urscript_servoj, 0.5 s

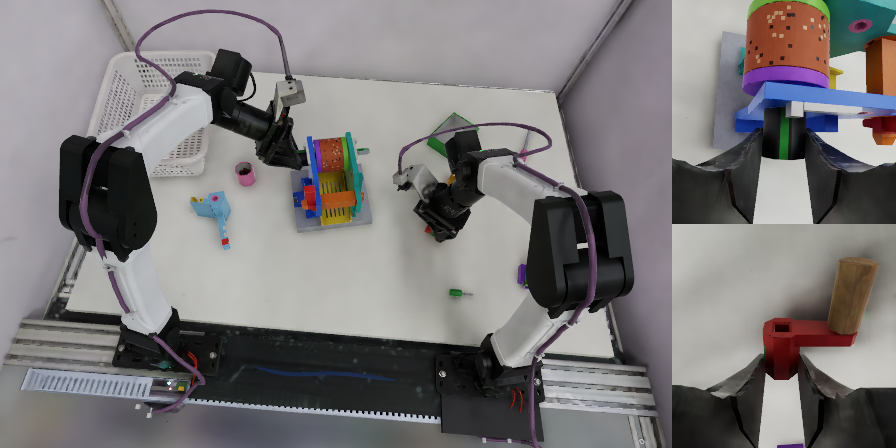R joints 13 101 63 -45 -14 -49, 296 -224 27, 6 26 -96, 89 -46 -6, 26. L joints -13 110 89 -47 54 41, 374 92 153, 6 -84 -53, -92 -25 29, 32. Camera -122 -14 829, 46 2 -89, 7 -100 1
servoj([0.2219, 1.7628, 1.0958, -0.7833, -0.2405, -0.8572]) # right
rq_move(178) # right
servoj([-0.2324, 1.9202, 1.5608, -0.8193, 0.9354, 0.7190]) # left
rq_move(159) # left

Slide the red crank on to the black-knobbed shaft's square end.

servoj([0.2122, 1.7823, 1.0878, -0.7674, -0.2292, -0.8490]) # right
rq_move(122) # right
servoj([-0.2316, 1.9070, 1.5390, -0.7863, 0.9554, 0.7122]) # left
rq_move(255) # left
